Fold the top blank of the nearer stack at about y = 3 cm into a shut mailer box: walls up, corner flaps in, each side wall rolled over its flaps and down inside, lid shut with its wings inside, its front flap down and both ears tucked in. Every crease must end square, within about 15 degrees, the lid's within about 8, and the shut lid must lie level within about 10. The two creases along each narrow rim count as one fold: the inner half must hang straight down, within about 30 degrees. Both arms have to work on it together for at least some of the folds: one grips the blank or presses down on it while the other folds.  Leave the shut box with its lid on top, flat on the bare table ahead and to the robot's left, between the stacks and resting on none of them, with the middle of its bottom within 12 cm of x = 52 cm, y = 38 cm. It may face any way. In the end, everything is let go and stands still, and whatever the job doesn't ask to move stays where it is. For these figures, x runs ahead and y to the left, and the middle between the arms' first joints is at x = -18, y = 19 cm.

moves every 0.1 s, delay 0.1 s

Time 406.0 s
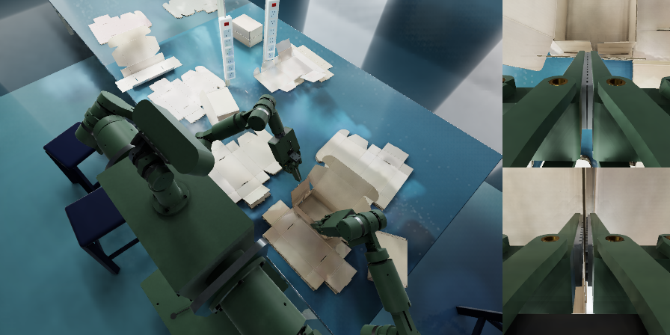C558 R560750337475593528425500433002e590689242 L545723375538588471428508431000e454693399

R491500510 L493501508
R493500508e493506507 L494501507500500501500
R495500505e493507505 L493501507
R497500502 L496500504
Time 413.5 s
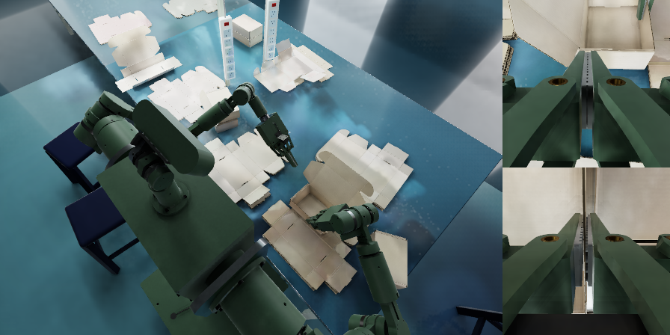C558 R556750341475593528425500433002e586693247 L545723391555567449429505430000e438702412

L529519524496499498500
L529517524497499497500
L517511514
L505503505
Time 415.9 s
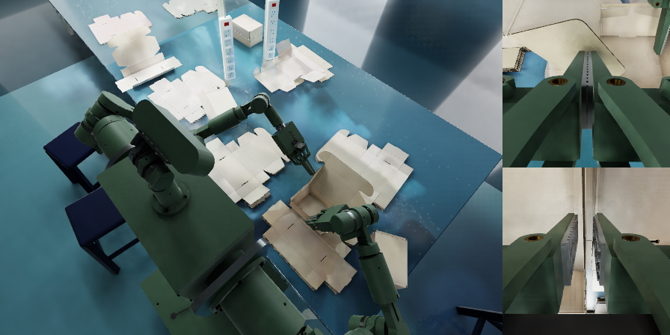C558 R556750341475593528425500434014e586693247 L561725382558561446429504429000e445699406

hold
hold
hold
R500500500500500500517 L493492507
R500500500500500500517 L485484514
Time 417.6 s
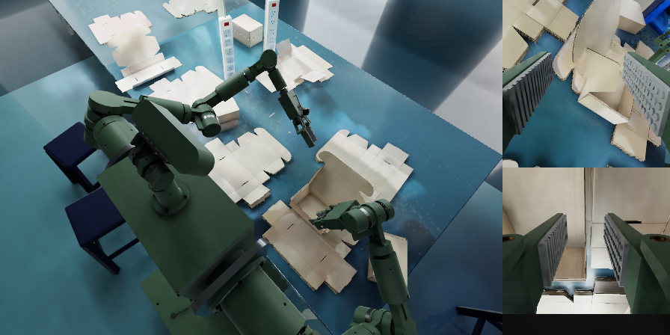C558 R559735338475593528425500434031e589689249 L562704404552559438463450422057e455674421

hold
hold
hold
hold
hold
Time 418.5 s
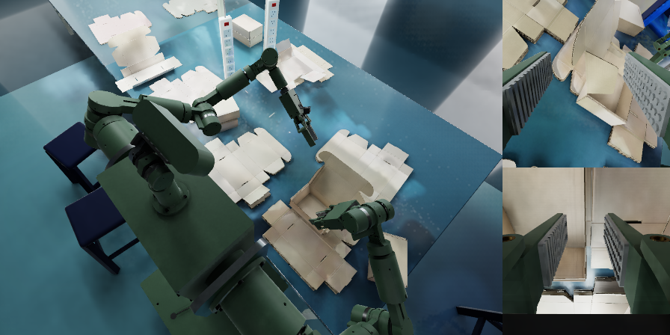C558 R560734338474592531425501434029e588691246 L563704403551559438465448422058e456672421

R541486467515504507481 L521521479
R540485468516504508492 L518518479e509494489
R541486482514503508488 L512514484500500500493e505500492
R546486495512503509500 L507509489500500500493e503502494
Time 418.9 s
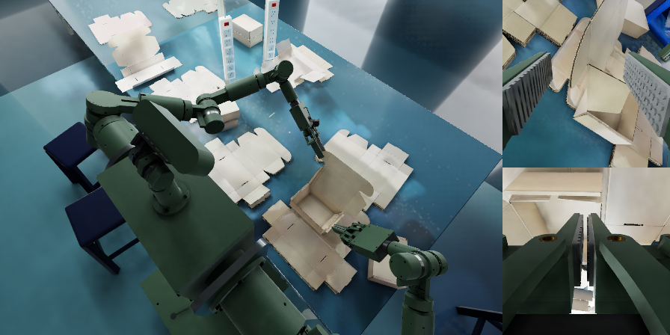C558 R576727326466578552422508438001e587694220 L571713395550559436465446423057e461665418

R545486509511501509500 L502504496500500500477
R547486516510501510500 L500500500501500499483
R538495520507500506500 L499499501500500500474
R531506522504500503500 L498499501500500500487
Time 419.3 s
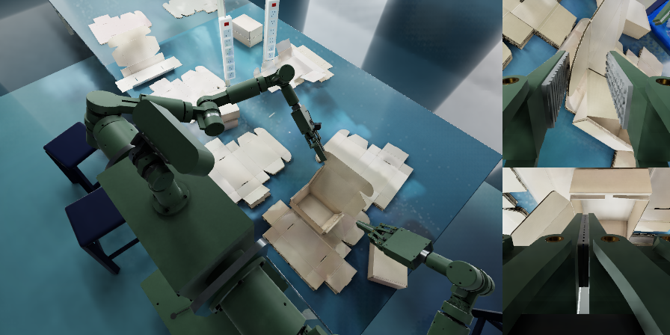C558 R596722329458564564420507440000e589693220 L572714393550559436465446423028e461666417

R527515525e509490528 L499498502500500500473
R524520527e508489531 L499500502500500500485
R518516520 L500498502500500499494
R513512514
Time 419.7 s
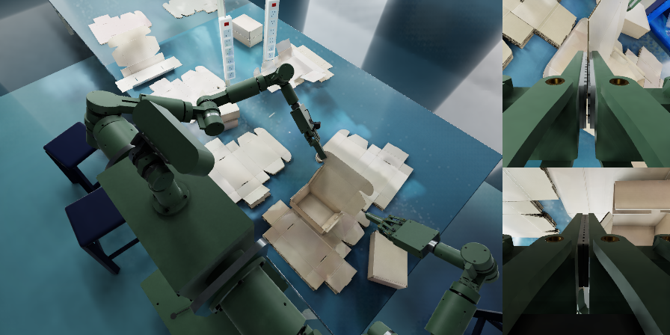C558 R608729339456561566420507440000e592689232 L572713394550559436465447423001e461666417

R503507510
R495503508
R492504509
R491505510
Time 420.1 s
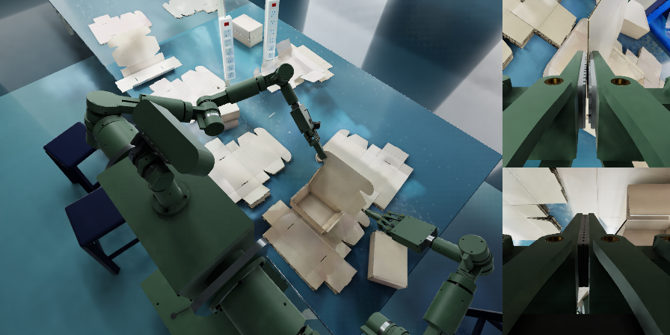C558 R608732344456561566420507441000e592689236 L572713394550558436465446423001e461667417

R490500503
R489495496
R489492495
R490491495
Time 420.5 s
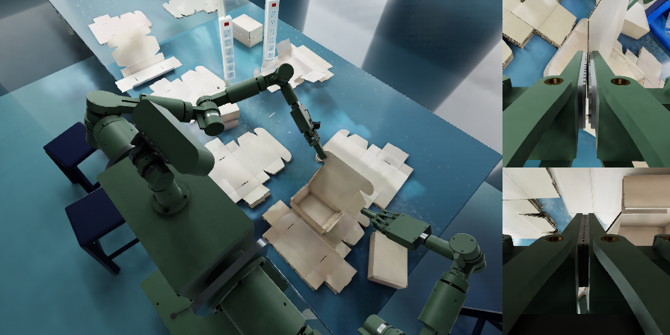C558 R604731345456561566420507440000e591690235 L572713394550558436465446423001e461667417

R490491497
R489491499
R488492501
R487494503
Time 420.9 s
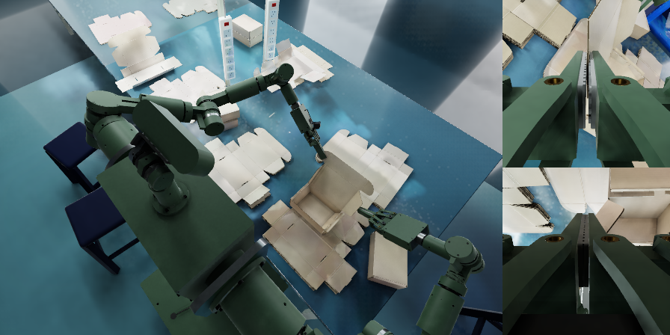C558 R599727344456561566420507440000e590692232 L572713394550558436465446423001e461667417

R486496505
R486497506
R487498508
R489499510
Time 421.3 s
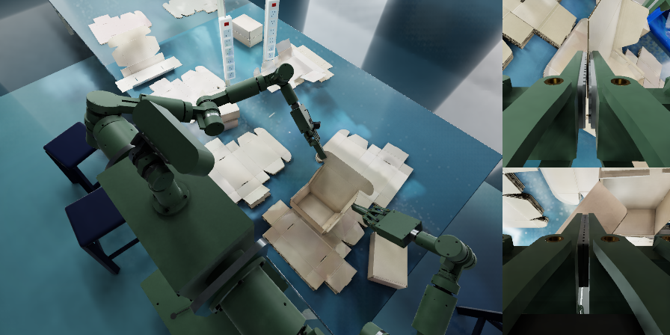C558 R594725346456561566420507441000e589693232 L572713394550558436465446423001e461667417

R494500506
R498500502
R504495494
R508489489
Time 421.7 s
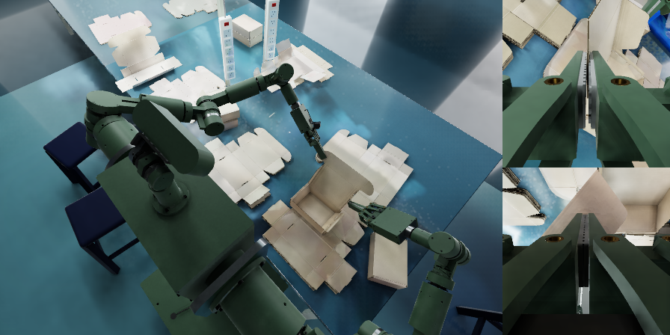C558 R592725348456561566420507440000e589693233 L572713394550558436465446423001e461667417

R510487487
R509487487
R505493493
R502498499
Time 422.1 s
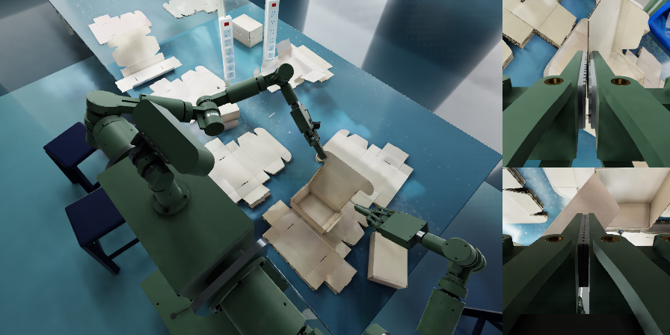C558 R595720343456561566420507440000e590691230 L572713394550558436465446423001e461667417

hold
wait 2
R495514491493499494500
R489528482486499488500
R488531481485499488500
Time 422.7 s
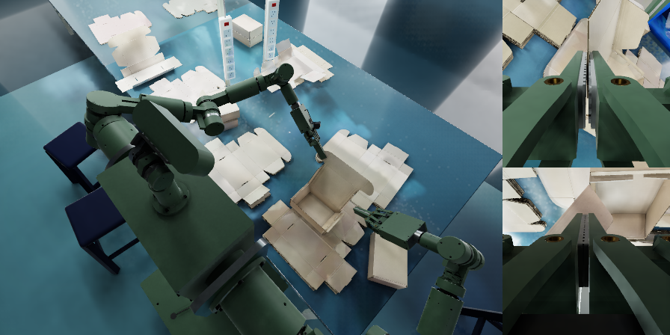C558 R594724340460569561421507440000e591691229 L572713394550558436465446423001e461667417

R489530483486499489500
R492529491492499494500
R495527499
R496524499
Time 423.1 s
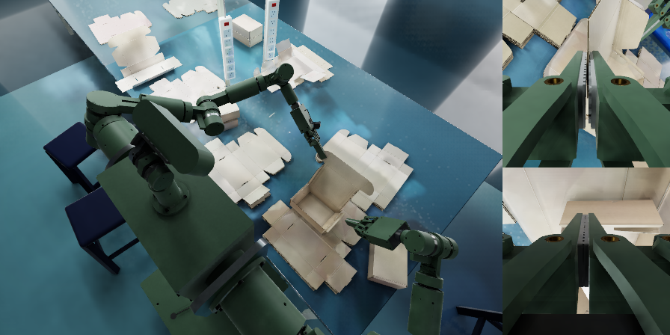C558 R590737335468582548422507437000e590691229 L572713394550558436465446423001e461667417

R497521499
R497511501
R497503502
R495501505
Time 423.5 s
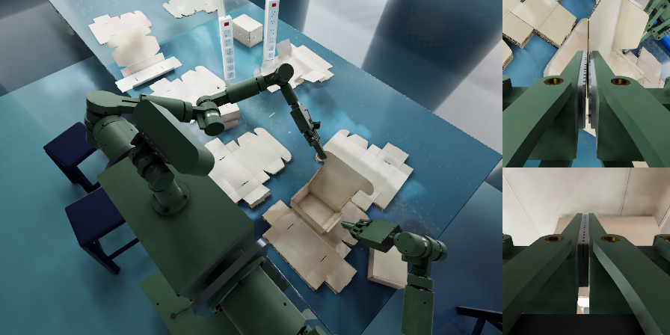C558 R588744335468582548422507437000e588694228 L572713394550558436465446423001e461667417

R493501508
R492501508
R492501508
R496500505
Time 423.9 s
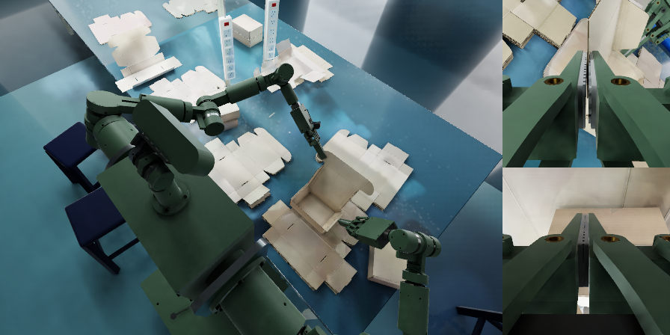C558 R586744338468582548422506437000e587695230 L572713394550558436465446423001e461667417

hold
R506492492
R511485483
R511476481500500499514
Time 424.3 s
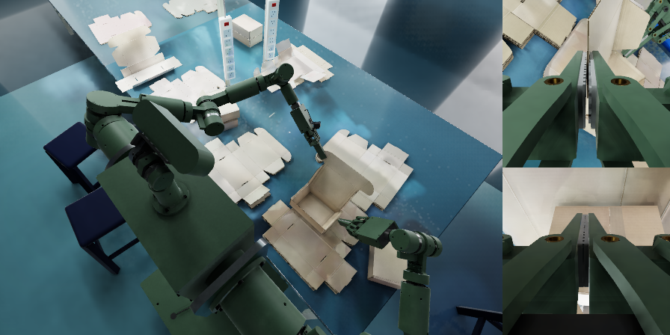C558 R586742336468582548422506437000e588694229 L572713394550558436465446423001e461667417

R508471481500500499512
R506467482501500500529
R505465482500500500520e511484488
R504480490500500500513e508488493
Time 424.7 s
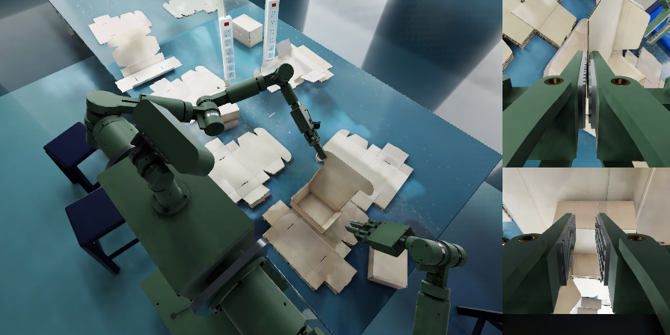C558 R589729328468582548423506437021e591690224 L572713394550558436465446423001e461667417

R502495499
hold
hold
R499492493501502499512 L495497494507502493499
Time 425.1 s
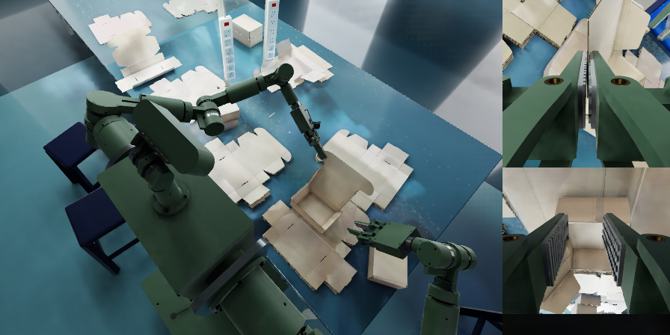C558 R590726327468582548423507437028e593687222 L572713394550558436465446423001e460669416

R499492493501502499512 L491495492509502490499
R498489491501501498509 L485495487512503486499
R495484487502502497512 L481494483517504480499
R494483486502502498511 L479496480518505478499
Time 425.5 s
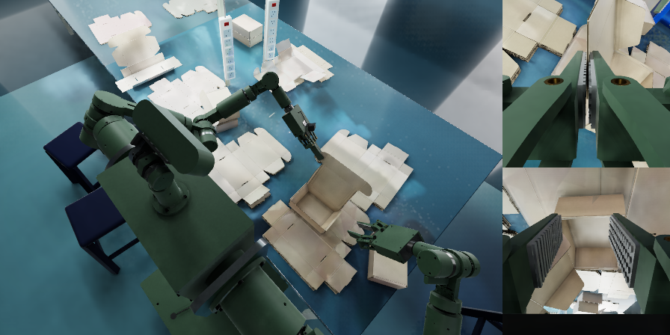C558 R589721323471582550421510439040e592687218 L567710390559558444453469417001e453687410

R488490486501501499508 L478499480518505479499
R481495486 L478499479519505479499
R479498487 L478504479519505480499
R479498487 L477505479520505479499
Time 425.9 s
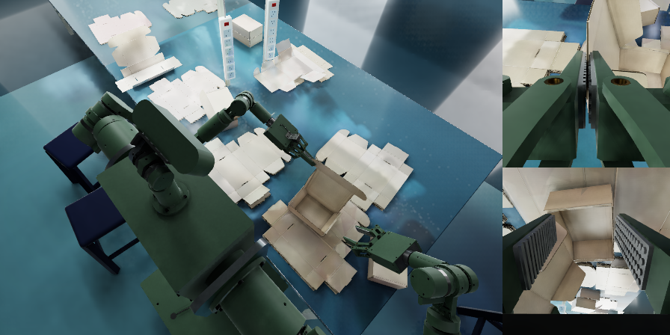C558 R582717317473581552421512440049e591687212 L558708382574549455443512419001e436708399

R488499492 L477509480521505480499
R498500498 L478511480521505481499
L478513480521505481499
L478516481522504481499
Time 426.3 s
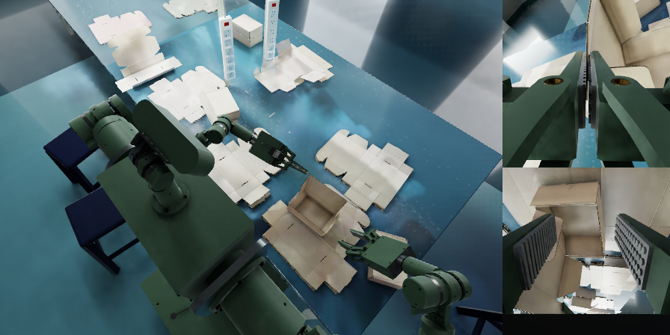C558 R578716314473581552421512440049e590687209 L550710374586536463449555434001e414720391

L481518482522504482499
L481523482522504482499
L482526485523503483499
L483526486523502483499
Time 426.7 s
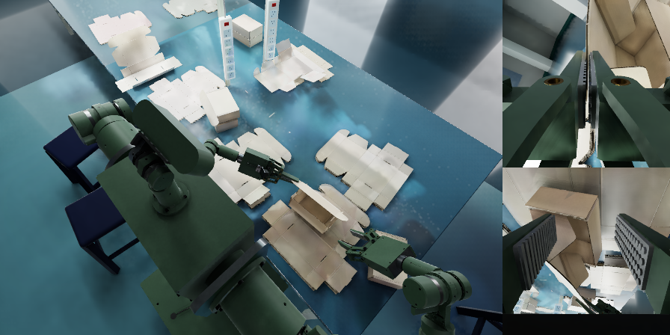C558 R578716314473581552421512440049e590687209 L542716367593520468469587462001e391724389

L485527487523502483499
L486528488524502483499
L492517493513501491499
L497507497
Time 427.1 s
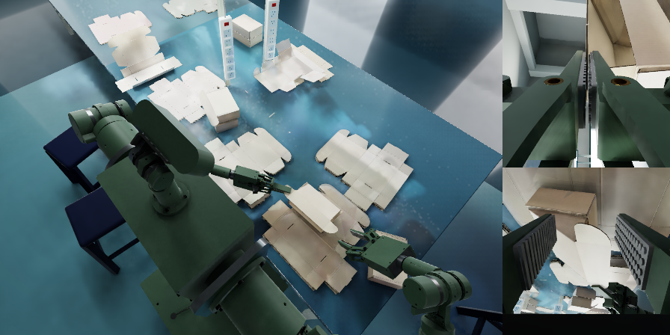C558 R578716314473581552421512440049e590687209 L536726362595505470492599493001e377723394

L500500500500500500514
L501500500500500500509
L501500500500500500516
L501499500500500500509
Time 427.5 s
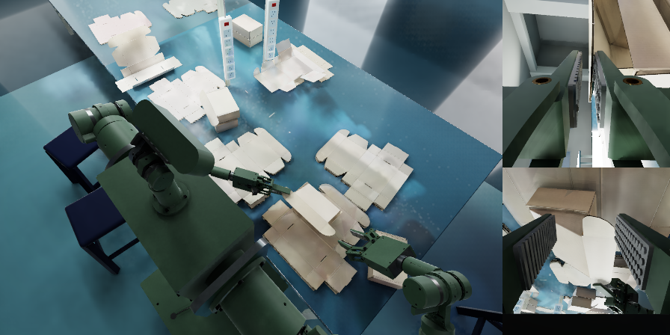C558 R578716314473581552421512440049e590687209 L536727362595505470493600495010e377723395

L501499500500500500517
L501500499500500500512
L491500502500500500510
L481499506500500500505
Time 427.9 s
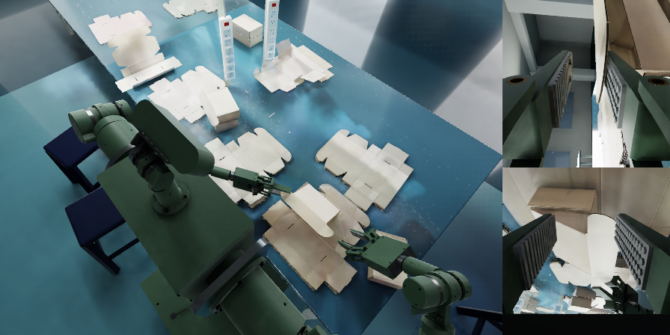C558 R578716314473581552421512440049e590687209 L535727362595505470493600495026e376722395

L475500508
L472500508
L478500506
L486500504
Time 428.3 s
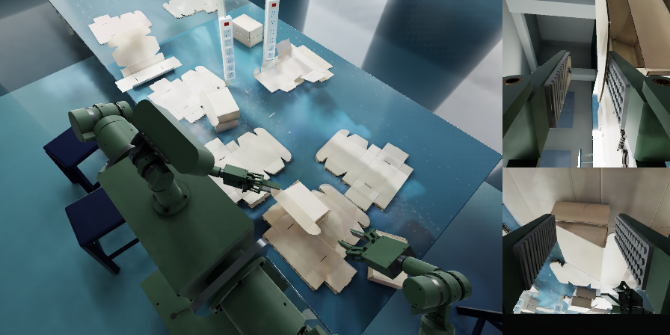C558 R578716314473581552421512440049e590687209 L525726366595505470493600495028e367719398

L493499503496498505500
L499498503493497510500
L501493506489495516507
L501491508485493521507
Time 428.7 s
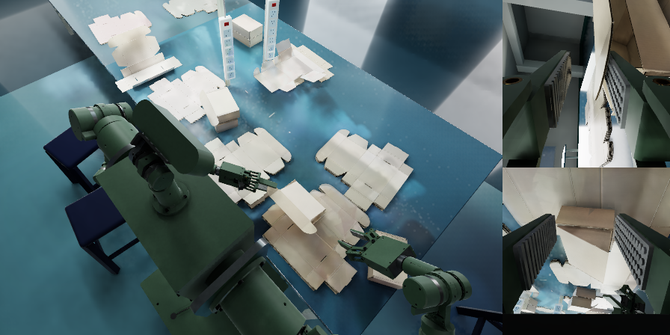C558 R578716314473581552421512440049e590687209 L522726367595515472481597487028e365720392

L501489509484492522508
L502488509485492522505
L502486509485492521507
L504485508485492520506
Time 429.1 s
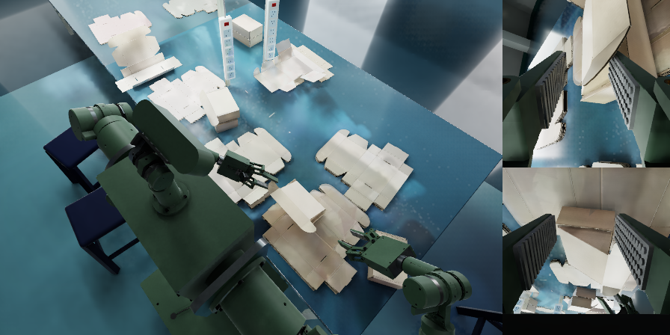C558 R578716314473581552421512440049e590687209 L522724370587543476451579463035e383723373

L505485508485492520508
L503486508485493521506
L503486508485493521507
L503486508486493521505
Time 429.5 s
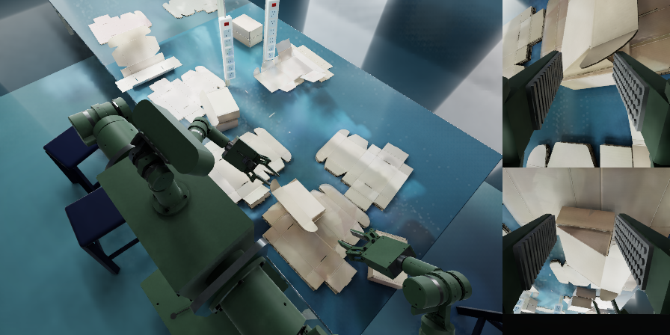C558 R578716314473581552421512440049e590687209 L521721373571565473434547441042e417720373

L503486508486493521507
L503487507485493522506
L503491504492496511505e526481518
L503493501e502499515
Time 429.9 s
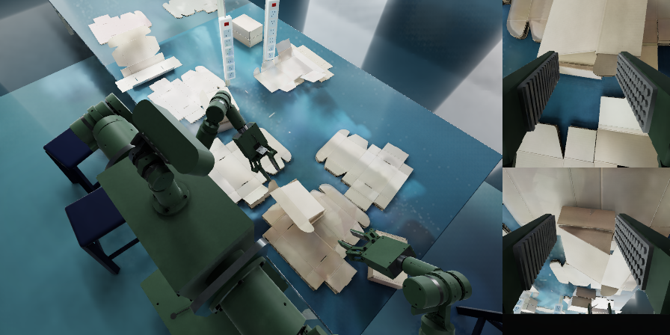C558 R578716314473581552421512440049e590687209 L522716376551578464431512428047e442707377

L499501501
hold
hold
hold
R490502505500501500491 L499500497500501501492
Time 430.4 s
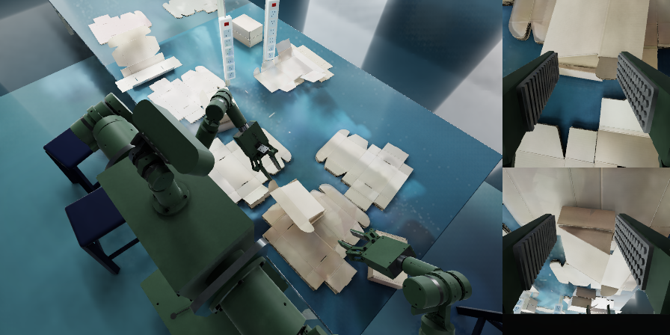C558 R578716314473581552421512440049e590687209 L522716377551578464432511428048e443707380

R480504509500503500491 L499501495501502501492
R477505509500503500483 L499502495501503501483e496503516
R477505509500502500492 L499503496501503501491e495504521
R477505509500502501485 L499503497501503501485
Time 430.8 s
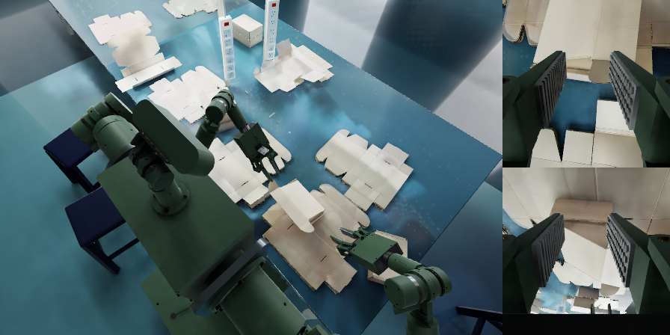C558 R570718318476581553418512444032e589689211 L522716374548579463429511430032e442707383

R476506509500502501492 L499502496501503501492
R476506509500502500484 L499502496501503501484
R476505510500503500491 L499502495501503500491e497501513
R476505510500503500484 L499502495501503500483e496502516
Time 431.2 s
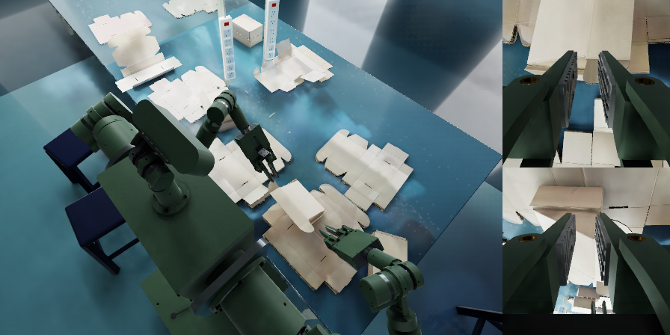C558 R561720322477581554416511447012e587692215 L521717373546580462426511434013e442707386

R476505509500502500492 L498503496502503501491
R485508505 L498507497
R494511500 L498511498
R495517496 L494518497
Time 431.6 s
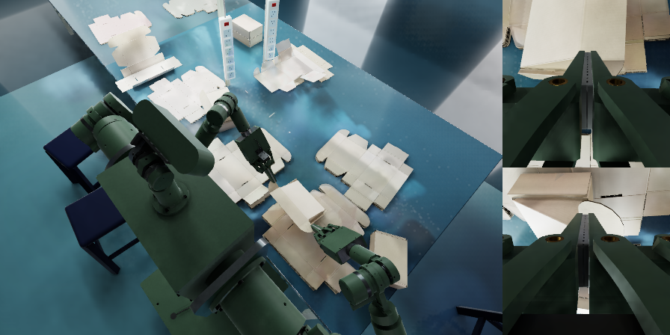C558 R553723325479581555414511450000e585696218 L521720371544581462424512436000e440708389

R493522494 L490523496e478515503
R493523494 L489525496e476515503
R494522495 L491524496
R495523496 L493524497
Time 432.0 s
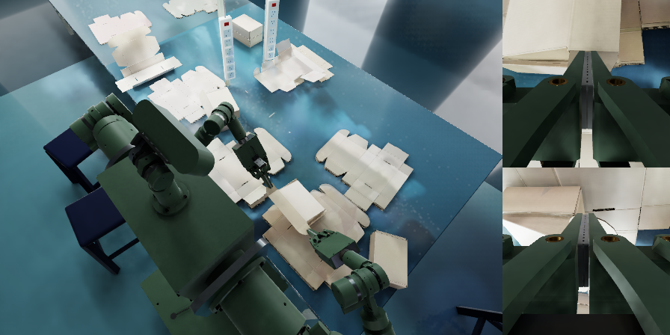C558 R551732324479581555414512450000e581698212 L517729369544581462424512436000e431714389

R496523497 L494524498
R498520498 L496523501
R499516498 L497522503
R502514500 L501520504
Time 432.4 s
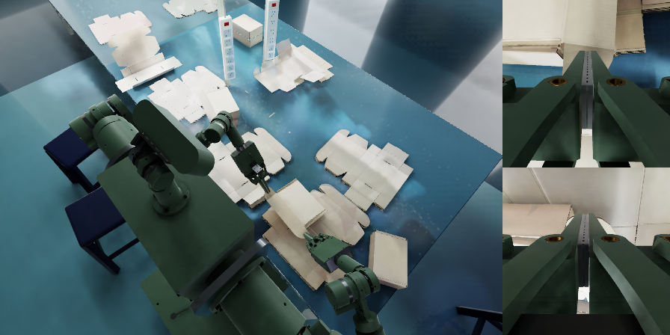C558 R550740323479581555414512450000e577700208 L516739369544581462424512436000e424718388

R504514503 L504519505
R502512504 L504515503
R501511505 L505512501
R500509505 L505509499
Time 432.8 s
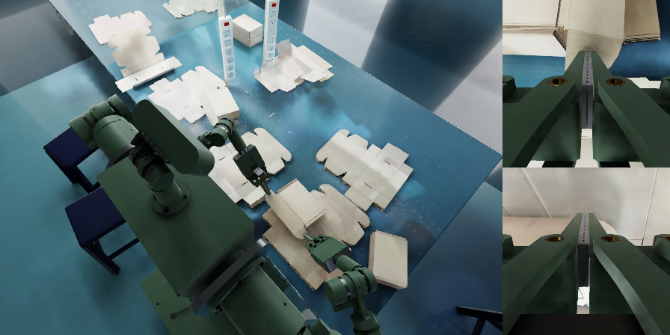C558 R551746324479581555414511450000e575701207 L517746371544581462424512436000e420719389

R500507504 L504506499
R499506505 L504505498
R498505506 L505506497
R498505506 L505505496
